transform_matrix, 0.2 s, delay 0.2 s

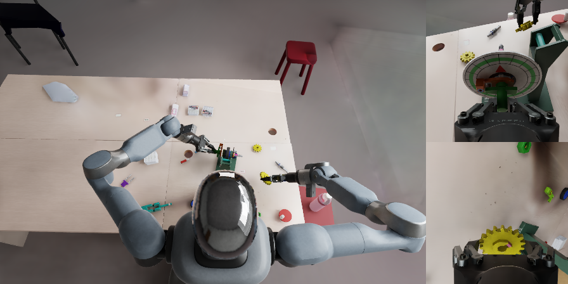R 382 -249 75, 22 72 -66, -34 69 64, 77. L 513 17 117, -3 -70 -71, -98 17 -12, 18. Camera -116 27 1247, 52 0 -85, 2 -100 1
right matrix: -0.914 -0.341 0.218 0.382 -0.087 0.690 0.719 -0.249 -0.395 0.638 -0.660 0.075; gripper: 0.077
left matrix: -0.205 -0.978 -0.033 0.513 -0.695 0.169 -0.699 0.017 0.689 -0.121 -0.714 0.117; gripper: 0.018

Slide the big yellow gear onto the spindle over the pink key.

right matrix: -0.958 -0.103 0.269 0.408 0.154 0.607 0.780 -0.227 -0.244 0.788 -0.565 0.082; gripper: 0.035
left matrix: -0.206 -0.978 -0.033 0.513 -0.695 0.169 -0.699 0.017 0.689 -0.121 -0.714 0.117; gripper: 0.000
